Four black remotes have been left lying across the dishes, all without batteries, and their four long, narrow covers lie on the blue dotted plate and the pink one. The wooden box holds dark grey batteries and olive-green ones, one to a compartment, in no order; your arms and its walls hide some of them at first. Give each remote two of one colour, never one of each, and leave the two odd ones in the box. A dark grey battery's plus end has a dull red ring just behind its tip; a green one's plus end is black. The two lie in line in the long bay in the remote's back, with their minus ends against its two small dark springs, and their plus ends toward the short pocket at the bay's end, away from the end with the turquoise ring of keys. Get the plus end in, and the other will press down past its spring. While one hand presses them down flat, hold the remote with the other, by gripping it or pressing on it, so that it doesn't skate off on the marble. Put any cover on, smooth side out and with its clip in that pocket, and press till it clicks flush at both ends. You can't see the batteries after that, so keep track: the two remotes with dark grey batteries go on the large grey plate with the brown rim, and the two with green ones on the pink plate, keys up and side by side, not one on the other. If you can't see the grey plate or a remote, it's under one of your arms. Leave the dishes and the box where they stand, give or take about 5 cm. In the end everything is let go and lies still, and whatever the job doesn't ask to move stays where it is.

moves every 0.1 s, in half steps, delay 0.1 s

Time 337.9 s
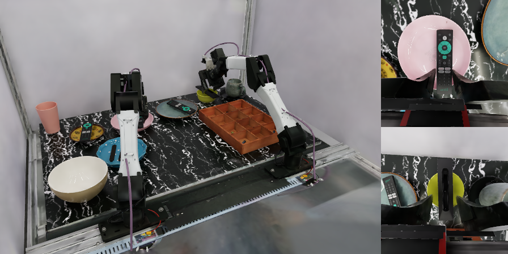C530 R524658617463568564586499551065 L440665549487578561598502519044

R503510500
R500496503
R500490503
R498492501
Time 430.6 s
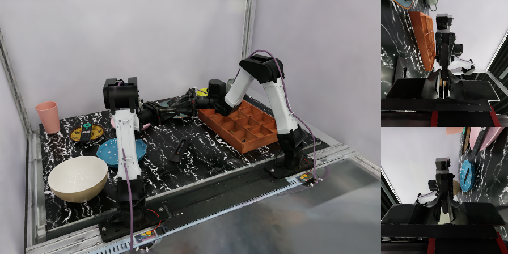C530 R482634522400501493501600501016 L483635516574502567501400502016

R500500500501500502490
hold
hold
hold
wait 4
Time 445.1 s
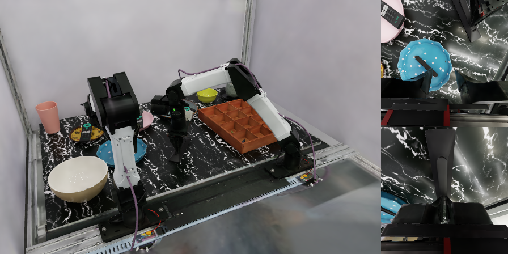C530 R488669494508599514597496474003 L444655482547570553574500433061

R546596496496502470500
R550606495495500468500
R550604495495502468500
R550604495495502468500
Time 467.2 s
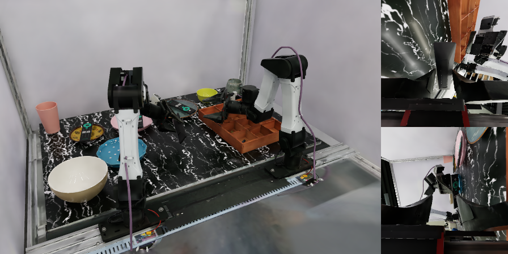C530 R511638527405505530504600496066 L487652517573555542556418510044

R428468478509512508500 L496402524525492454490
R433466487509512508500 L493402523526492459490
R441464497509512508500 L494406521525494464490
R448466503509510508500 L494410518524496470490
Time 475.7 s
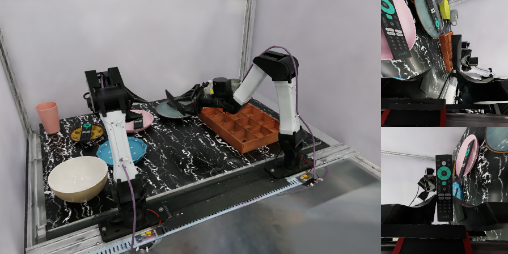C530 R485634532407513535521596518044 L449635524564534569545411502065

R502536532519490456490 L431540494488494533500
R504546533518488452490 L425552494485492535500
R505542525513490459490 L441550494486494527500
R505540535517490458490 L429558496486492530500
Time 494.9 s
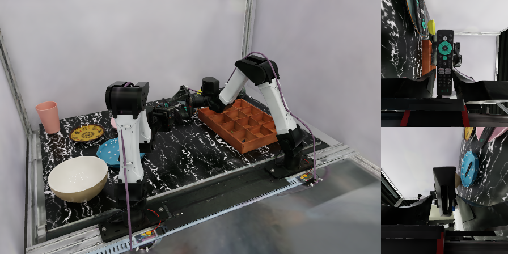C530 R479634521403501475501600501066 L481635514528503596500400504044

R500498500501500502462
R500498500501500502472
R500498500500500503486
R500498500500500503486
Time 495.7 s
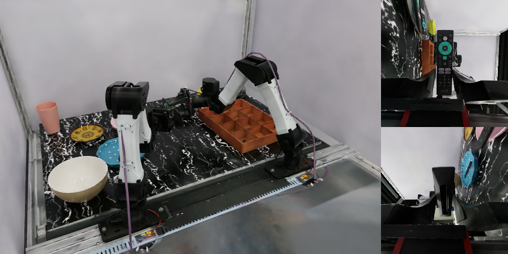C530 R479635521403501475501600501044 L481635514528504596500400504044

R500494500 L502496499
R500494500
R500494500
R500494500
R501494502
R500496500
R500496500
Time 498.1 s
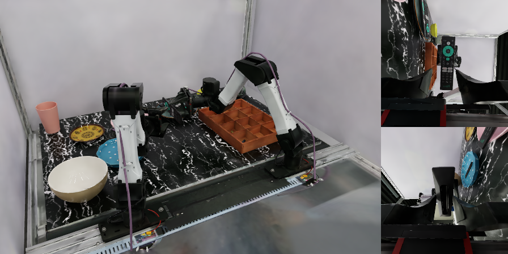C530 R479634521403501476500600501044 L472636510527504596499400505065

R503510495503506485490 L480504470510528541500
R508520488506510469490 L486520470505530547500
R512526483509514457490 L486528470503532552500
R515528475511514450490 L484528471502532553500
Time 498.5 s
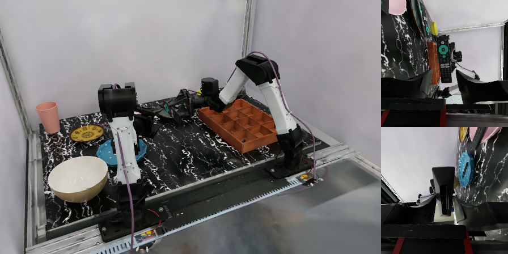C530 R479635521403510480510599502044 L468637505537505593517401499065

R519544469510514446490 L484522474506534555500
R523566468506516438490 L483522475506534555500
R526574471505516437490 L481526474504534553500
R525564474508516437490 L479530471502532553500
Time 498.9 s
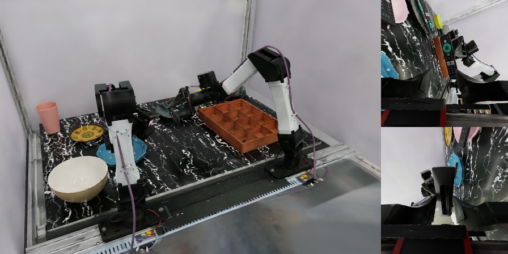C530 R480640517407535488535594504044 L464639502547512588539409491065

R524548478511516440490 L478530469502532553500
R520536481511514444490 L479530468502532553500
R523532481511514444490 L479532465500534551500
R526534481511516444490 L478534464499534550500
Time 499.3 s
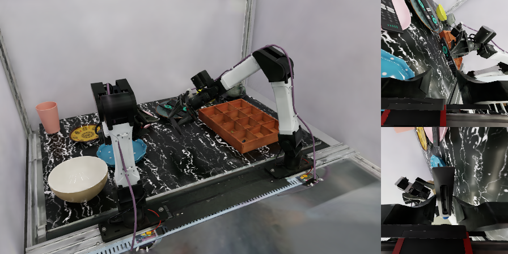C530 R482648514422563497563578503044 L460641499554523581562424481065

R529536482510516443490 L477534459499534550500
R530534480510516443490 L479532458499534547500
R532532482510516443490 L481530454499534547500
R532540482509518441490 L482528453501534546500
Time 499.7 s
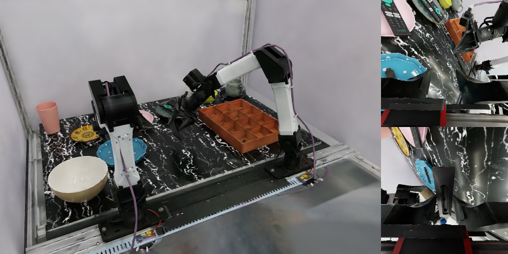C530 R483650511437578505578562503044 L456645497557534575574439472065

R535552482506520438490 L481526451501534546500
R537566483504522435490 L481526451501532546500
R541572484503522433490 L478524451499532547500
R544568485503522433490 L475526453498530548500
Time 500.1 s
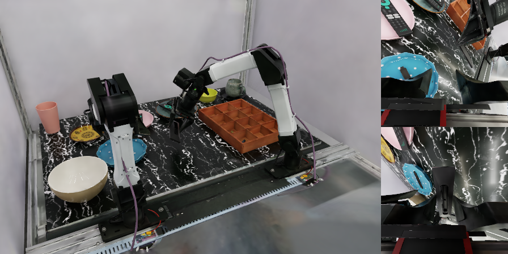C530 R484654509459590513591542500044 L453648493559545568580458458065

R543562486504524435490 L472524453498530548500
R544560488505524434490 L472524453498530548500
R546564486506522438490 L471526451498530548500
R548566489505520442490 L472522453498528545500
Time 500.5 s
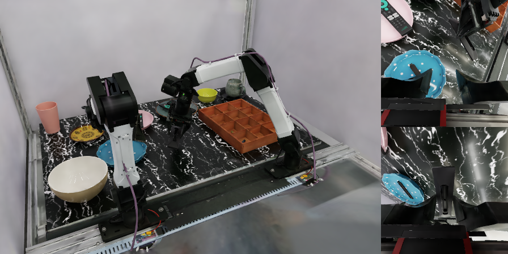C530 R484660507483597518598519493044 L449652489555557561582478446065

R551556492503516453490 L477514462498522535500
R546546496502512468490 L478508466497518531500
R539538497502508477490 L480502470497516528500
R532534498502504483490 L482500471499516527500
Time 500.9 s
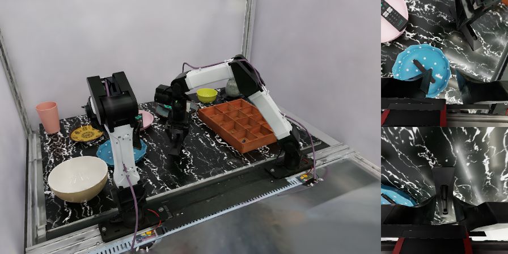C530 R486665507496598520599506488044 L446655485550565557578493438065

R529538494500504484490 L486498473498514523500
R529544494500502484490 L491496476497510515500
R531550493497502484490 L497496477495508507500
R532556492499502483490 L501496479494504502500
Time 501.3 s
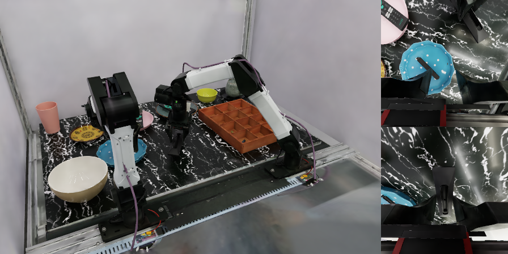C530 R486666507497598521599505488044 L444656484546569556575502434065

R529552492497502484490 L504494479493504498500
R528546493499502486490 L503494482493502498500
R526540494499502486490 L505494481493502498500
R526538494500502487490 L503494485493500498500
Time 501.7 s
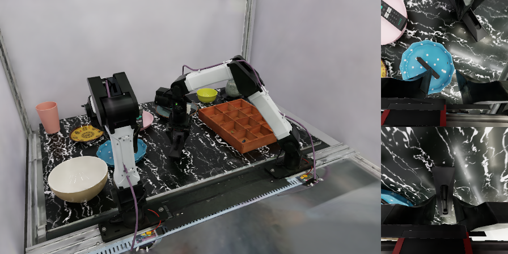C530 R487668507498598521599505488044 L444656483547569554575502433065

R526536494499502486490 L503492487
R528536493499502486490 L501496492
R525532493500502487490 L501500494
R521522494500500490490
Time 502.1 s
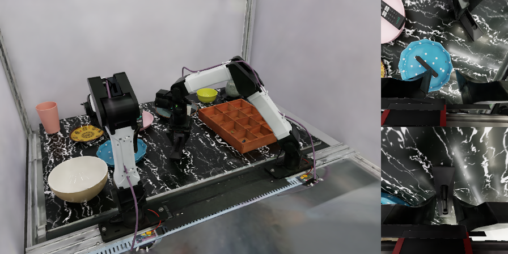C530 R489672507502598521599500487044 L444655482547570553575500433065

R510508497
hold
hold
hold
R500500500500500500523
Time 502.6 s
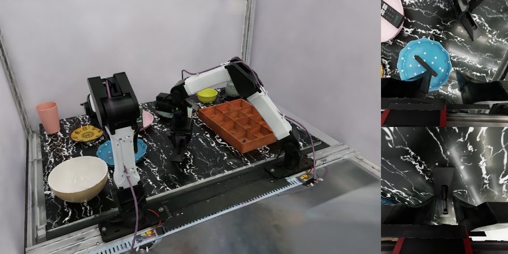C530 R489672506503598521599500487044 L444655482547570553575500433065

R500500500500500500523
R500500500500500500520
hold
hold
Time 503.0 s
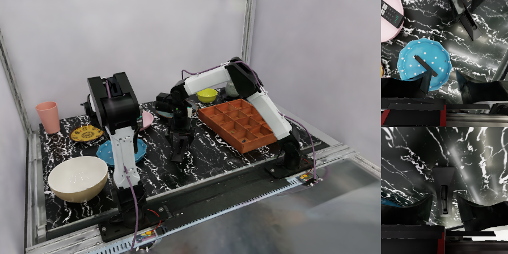C530 R489673506503598521599500487066 L444655482547570553575500433065

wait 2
R496482501501500504500
R491464502502500509500
R488444504504500515500
R484426505505500519500
R482412507505500519500
R481404505505500516500
R482388507503500513500
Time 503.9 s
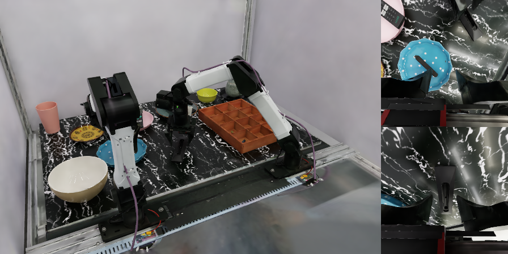C530 R488667507500598522599503487066 L444655482547570553575500433065

R481374505503500513500
R514372517503494510460
R554384526504488505460
R586410533503482500469
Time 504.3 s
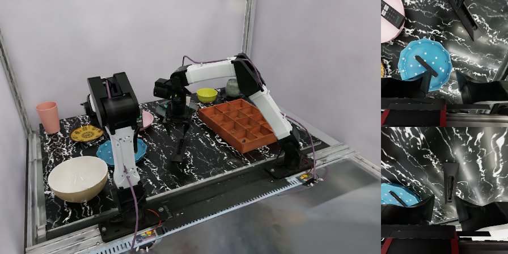C530 R487656507497597523599506489027 L444655482547570553575500433065

R601430542504478502495
R602452543506476501500
R592468541504474502500
R577472544505472506500
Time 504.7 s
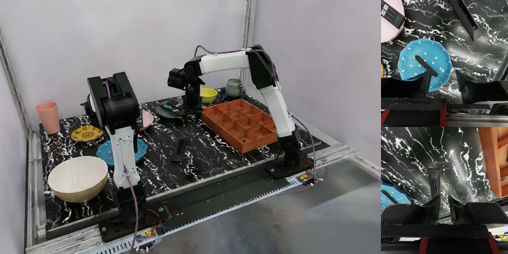C530 R507651514501597523600500497023 L444655482547570553575500433065

R571472546508470509500
R571470546508470509500
R569466544507470512500
R567468544507470512500
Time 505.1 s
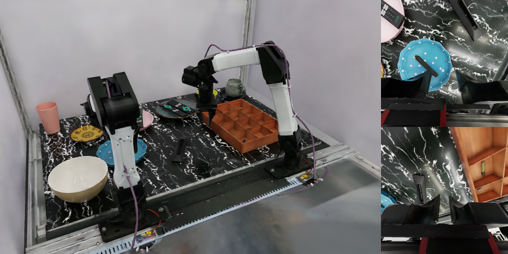C530 R519651519501597523600498506023 L444655482547570553575500433065

R568470543507470512500
R568474543506468511500
R568474543506468511500
R568480543508468509500
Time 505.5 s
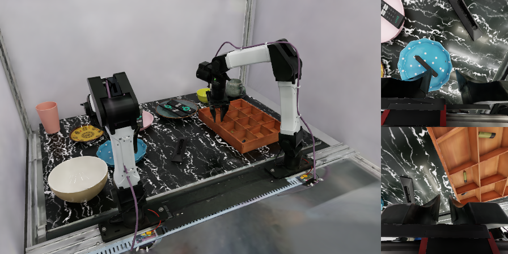C530 R532650525499597524599497515023 L444655482547570553575500433065

R568486543508468509500
R560488539509468511500
R539486533509472511500
R515498524510476512500
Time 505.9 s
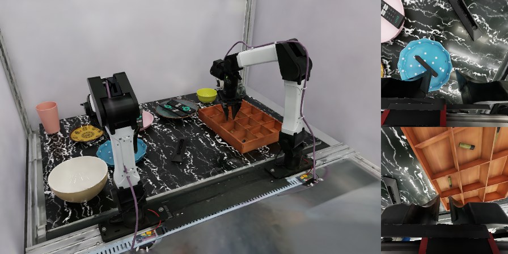C530 R546651530498597523597496525023 L444655482547570553575500433065

R498510517510478512500
R493518513507482512500
R491514515507484512500
R487506519509488514500
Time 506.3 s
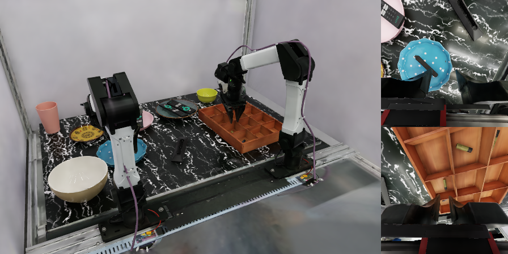C530 R547655530497597523595495531023 L444655482547570553575500433065

R487506519509490514500
R488506517509492514500
R490506516507492512500
R490506516507492512500
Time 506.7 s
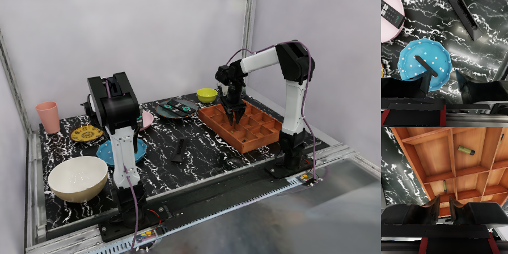C530 R547658530496597524594495534023 L444655482547570553575500433065

R488502517507492512500
R487498516506494511500
R486494514504494512500
R487492513504496512500
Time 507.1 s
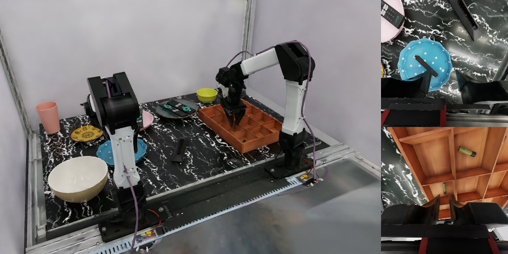C530 R547660531495597525593496536023 L444655482547570553575500433065

R489492512504496512500
R489492512503496510500
R489492509503496510500
R489490509505498509500
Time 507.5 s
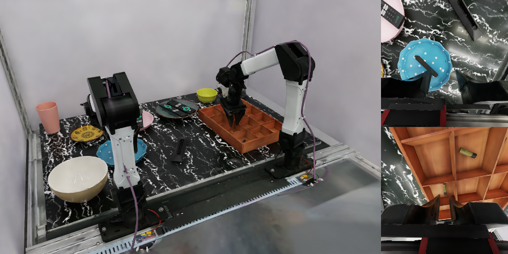C530 R547660532493597525593497536023 L444655482547570553575500433065

R491492508503498507500
R495492504
R498492501
R500492500
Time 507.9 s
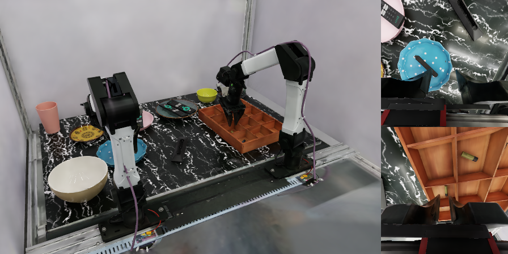C530 R546660532490596526593499537023 L444655482547570553575500433065

R500496500
hold
hold
hold
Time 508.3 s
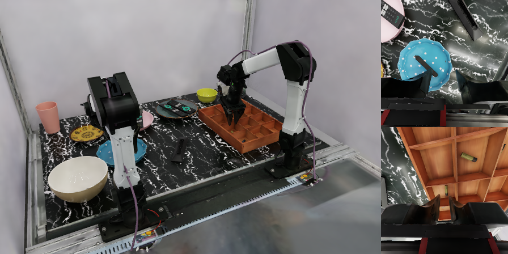C530 R546659533490596526593500537023 L444655482547570553575500433065

R502524506508498501500
R503542513514496504500
R503544516515496503500
R496534521514496504500
R490522529514498504500
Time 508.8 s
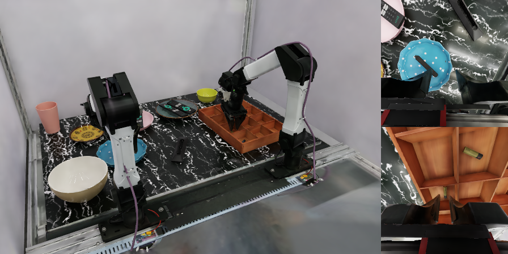C530 R547666531488595528592500539023 L444655482547570553575500433065

R493518523511500504500
R498524517507500499500
R500526513
R500524510
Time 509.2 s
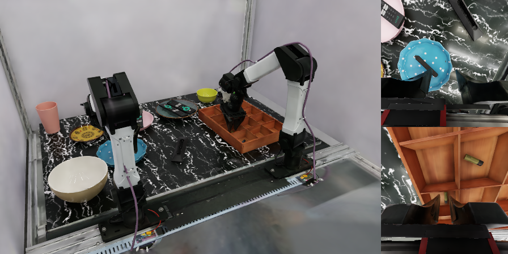C530 R546667533485594532592501540023 L444655482547570553575500433065

R502528509
R505532506
R507532502498502494500
R510532497497502493500
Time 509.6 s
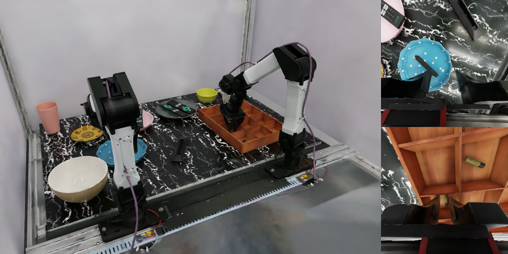C530 R546669534485593532592501540023 L444655482547570553575500433065

R510526497497502493500
R510522500497502493500
R508518501498502494500
R507518502498502494500
